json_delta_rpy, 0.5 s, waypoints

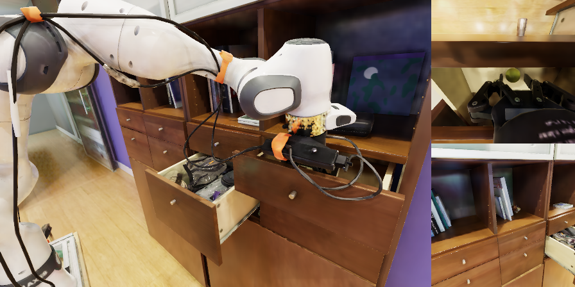R 627 -360 251, 21 3 -98, -15 99 0, 62. Camera 175 -597 571, 54 75 -37, 79 -61 -9

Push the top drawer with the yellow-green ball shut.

{"arm": {"position": {"x": -17.3, "y": -2.1, "z": 113.5}, "rotation": {"roll": 0.4, "pitch": -0.8, "yaw": 0.3}}}
